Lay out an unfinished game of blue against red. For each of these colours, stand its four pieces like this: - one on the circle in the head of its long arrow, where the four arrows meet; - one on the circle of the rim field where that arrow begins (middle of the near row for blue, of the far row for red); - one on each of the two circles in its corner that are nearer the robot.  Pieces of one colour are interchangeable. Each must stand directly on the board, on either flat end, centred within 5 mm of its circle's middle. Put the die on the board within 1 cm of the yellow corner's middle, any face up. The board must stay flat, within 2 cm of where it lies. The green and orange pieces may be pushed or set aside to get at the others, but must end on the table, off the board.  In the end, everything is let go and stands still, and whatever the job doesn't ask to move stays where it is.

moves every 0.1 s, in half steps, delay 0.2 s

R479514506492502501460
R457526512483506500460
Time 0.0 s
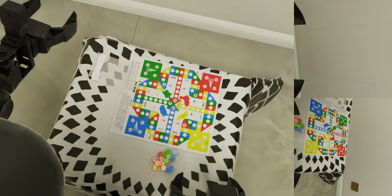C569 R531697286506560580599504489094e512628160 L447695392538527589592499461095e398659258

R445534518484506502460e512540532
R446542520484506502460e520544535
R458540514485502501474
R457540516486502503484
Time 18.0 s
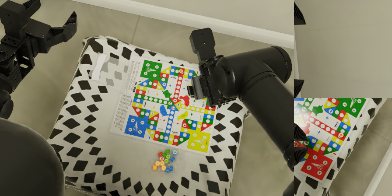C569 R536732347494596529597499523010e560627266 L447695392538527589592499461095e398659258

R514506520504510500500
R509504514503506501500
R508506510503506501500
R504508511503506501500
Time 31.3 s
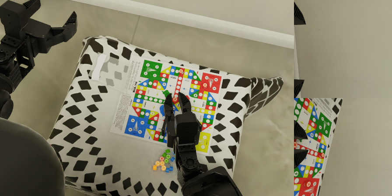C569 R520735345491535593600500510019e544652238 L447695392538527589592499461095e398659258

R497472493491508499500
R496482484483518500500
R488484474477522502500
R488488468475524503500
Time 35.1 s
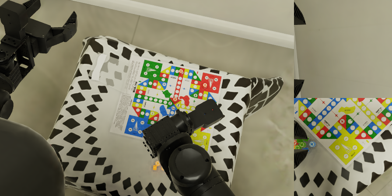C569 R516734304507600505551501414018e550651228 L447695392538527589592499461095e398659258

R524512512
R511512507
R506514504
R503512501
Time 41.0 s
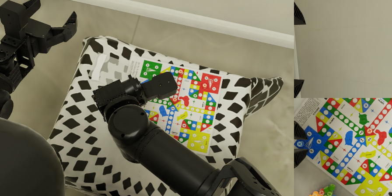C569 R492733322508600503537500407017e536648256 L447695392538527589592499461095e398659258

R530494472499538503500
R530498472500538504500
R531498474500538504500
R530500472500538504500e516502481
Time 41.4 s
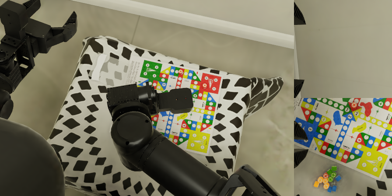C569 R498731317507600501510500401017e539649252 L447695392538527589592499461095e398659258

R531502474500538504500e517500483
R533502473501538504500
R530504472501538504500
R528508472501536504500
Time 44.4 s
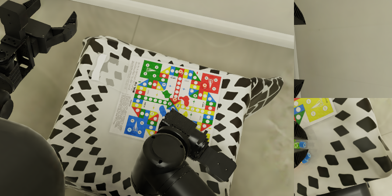C569 R518737301500600501442500419017e542653235 L447695392538527589592499461095e398659258

R501510497
R502508499e486506492
R499506498e486506492
R501506497500500500494
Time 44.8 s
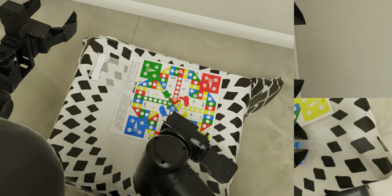C569 R519739300500600501442501419017e542653234 L447695392538527589592499461095e398659258

R502502499499500498494
R504500499499500498491
R502500499500500500494
hold
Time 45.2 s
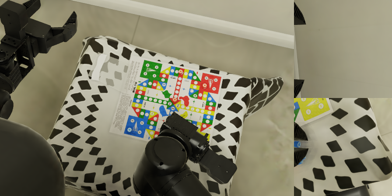C569 R519740300500600500442500419012e540654233 L447695392538527589592499461095e398659258

R502498499
R502490499
R502482499
R501468502
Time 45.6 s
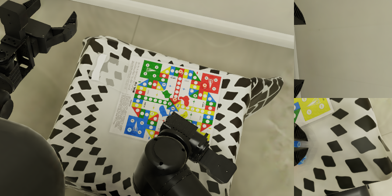C569 R519739300500600500442500419011e541654233 L447695392538527589592499461095e398659258

R501458502
R501472504
R501492504
hold
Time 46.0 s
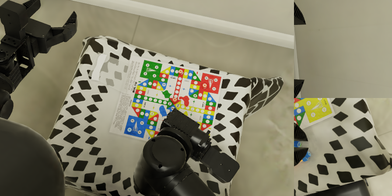C569 R519733300500600500441500419011e543653233 L447695392538527589592499461095e398659258

hold
R502498506495488493490
R502496512491476488490
R503494520492468484504
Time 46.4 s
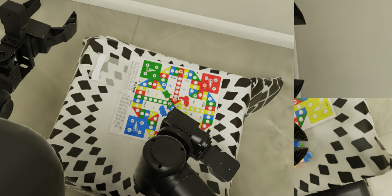C569 R519733300501600499444500417011e544652236 L447695392538527589592499461095e398659258

R504496522493466481500
R504496522493466481500
R502496523493466481490
R501496525495466481490
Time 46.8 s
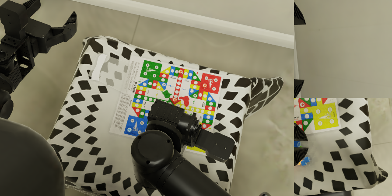C569 R520732303512599495462500408011e545650243 L447695392538527589592499461095e398659258

R501496525497466480504e503476552
R500498523497466482500e503474552
R502496527499464479500
R500496523499464479500
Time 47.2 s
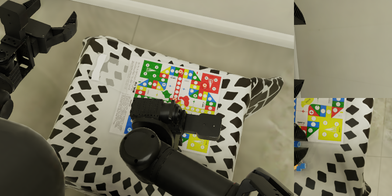C569 R520731308526596496485500401011e545647252 L447695392538527589592499461095e398659258

R500496523501466480500
R502498523501466480500
R500500523501466480500e494480534
R498498524504466482500e496480534
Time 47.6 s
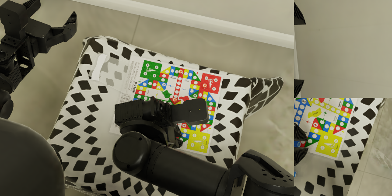C569 R520730313540592504510500400011e544643259 L447695392538527589592499461095e398659258

R502496527507464480500
R500498523506464481500
R500500522506466481500
R499498526508466482500
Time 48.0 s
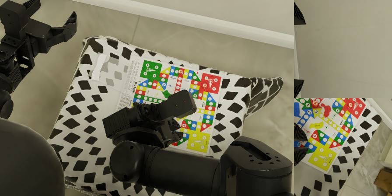C569 R520730318549585518534500406011e543641263 L447695392538527589592499461095e398659258

R500500523509466484500
R500500523511466483500
R500502522511466483500
R500504522511466485500
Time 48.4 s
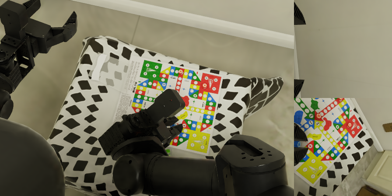C569 R520730323553577536556500417011e543640265 L447695392538527589592499461095e398659258

R498502524512466487500
R501502521514468486500
R503502520514468486500
R503506520514468486500
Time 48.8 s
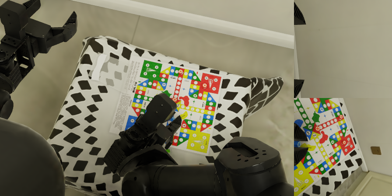C569 R519730328549568555574501433011e543640264 L447695392538527589592499461095e398659258

R504506522515466488500
R505506519517466489500
R506508517517468489500
R504512516515470490500
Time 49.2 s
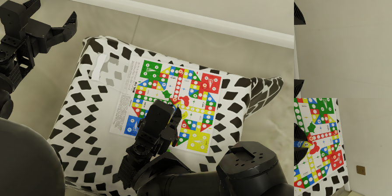C569 R518730334536555576590501457011e545640262 L447695392538527589592499461095e398659258

R503510514514472493500e505518468
R503508507511480496500e506516470
R512512504507486497500
R502508510512482498500
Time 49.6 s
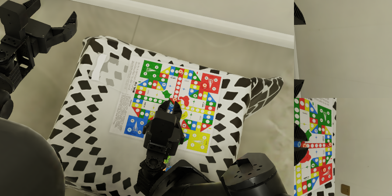C569 R518732337523545586597500474011e545643259 L447695392538527589592499461095e398659258

R504510509513480495500
R501514502509482496500
R500510500508484499500
R500506500506492500500
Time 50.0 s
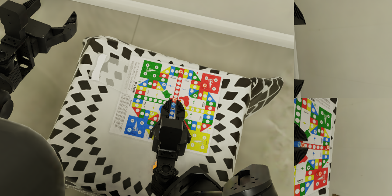C569 R519734339511537592599500489011e543646254 L447695392538527589592499461095e398659258

hold
hold
hold
hold
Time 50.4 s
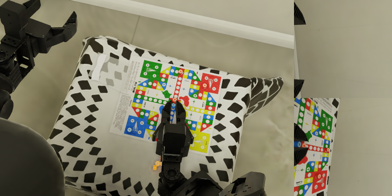C569 R519735338507535593600500493011e541648252 L447695392538527589592499461095e398659258

R500504500
R499510498
R499510498498500501508
R500506500
R500502500499500498514
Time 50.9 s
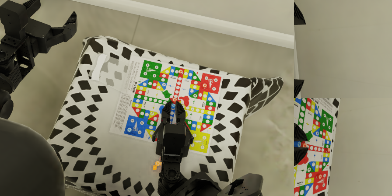C569 R519736338507535593600500492011e540648252 L447695392538527589592499461095e398659258

R502500499499500498507
R500496500
R500492500
R504482499
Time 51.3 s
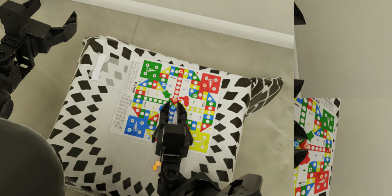C569 R518736338507536593600500492018e541648252 L447695392538527589592499461095e398659258

R502470499
R500474494492510501504e540476511
R500486487484520502500e534478511
R495488481481528505500
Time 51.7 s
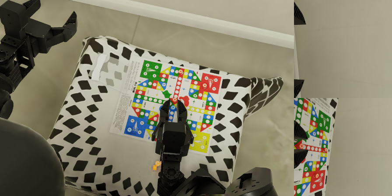C569 R519732338509537593600499491018e545645254 L447695392538527589592499461095e398659258

R495488476481530507500
R494492472479528508500
R496496472478528508500
R495494474480530510500
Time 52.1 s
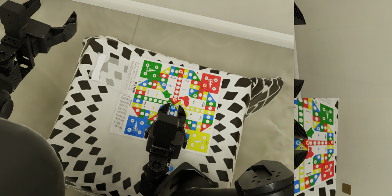C569 R518730333525550583596500471021e550642257 L447695392538527589592499461095e398659258

R495496474480530510500
R494498472481530511500
R490496474482530513500
R492498473482530513500
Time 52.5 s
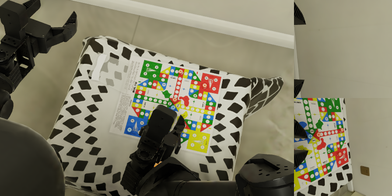C569 R519730327538563567587499451021e550640258 L447695392538527589592499461095e398659258

R492498473484528515500e498508490
R491500471485528516500e499510485
R496504467483532517500
R497502469485532516500
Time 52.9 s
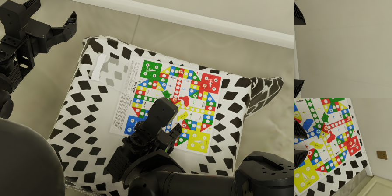C569 R517730322544575550575500434021e550640259 L447695392538527589592499461095e398659258

R495500470487530516500
R494502468485530518500
R495502470488530519500
R498502471490530519500
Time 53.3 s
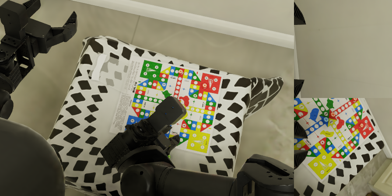C569 R516731315543585531558500419021e549642257 L447695392538527589592499461095e398659258

R497504469489532521500
R498504471491532521500
R496504472493530520500
R495504470493530522500e514498486
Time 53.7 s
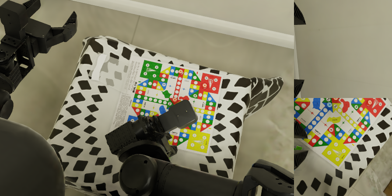C569 R515731309535592515539500408021e550643254 L447695392538527589592499461095e398659258

R497504469493530522500e518498485
R498502473497530520500
R496504474497530520500
R499504479497518514500
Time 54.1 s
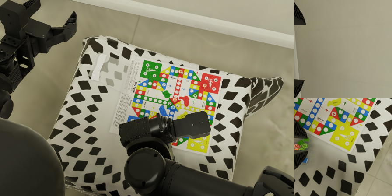C569 R514732303522597505518500402021e553643251 L447695392538527589592499461095e398659258

R499502485500514511500
R498504484500516513500
R497504482499518513500e511498485
R501502485499514509500e512496491
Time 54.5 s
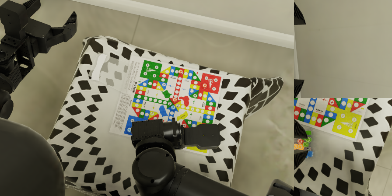C569 R513733300512599501504501400021e555644245 L447695392538527589592499461095e398659258

R500500489501514508500
R499504485500518513500
R499504485500516511500
R502502493500508506500
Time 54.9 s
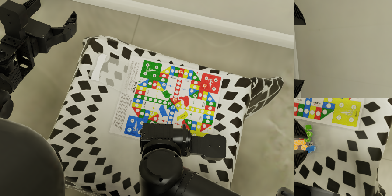C569 R513734297504600501492501400021e556644242 L447695392538527589592499461095e398659258

hold
hold
hold
hold
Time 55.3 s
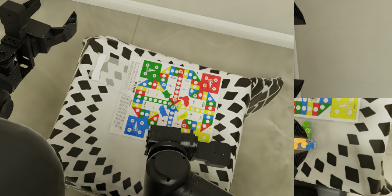C569 R513734296500600501487501401021e557645239 L447695392538527589592499461095e398659258

R516506496
R532512494
R535514496
R526514496
R514514497
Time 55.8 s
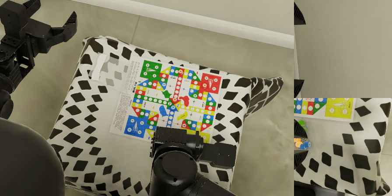C569 R516736295500600501487501401021e559644237 L447695392538527589592499461095e398659258

R507514497
R502512499
R500510500
R498508501
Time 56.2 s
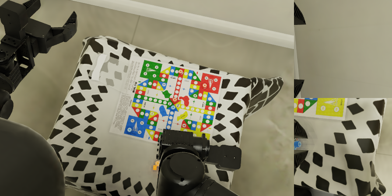C569 R519738295500600501487501401021e560644236 L447695392538527589592499461095e398659258

R498506501
R498504501500500500491
R498502501500500500491
R498500501500500500487
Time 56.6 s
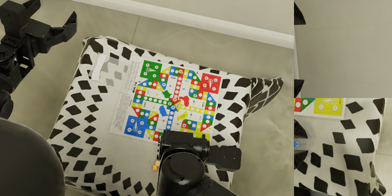C569 R519740295500600501487501401021e559644236 L447695392538527589592499461095e398659258

R497500499500500500491
R497500499500500500495
R498498501
R500490500
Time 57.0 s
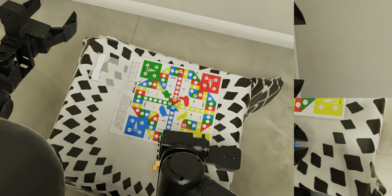C569 R519740295500600501487501401010e559644236 L447695392538527589592499461095e398659258

R500482500
R501468502
R503458501
R501472504
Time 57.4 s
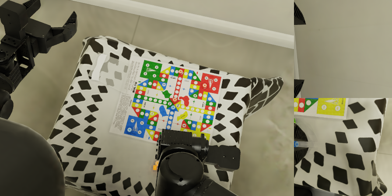C569 R518737294500600500487500401010e560644236 L447695392538527589592499461095e398659258

R501490502
hold
R504500499
hold
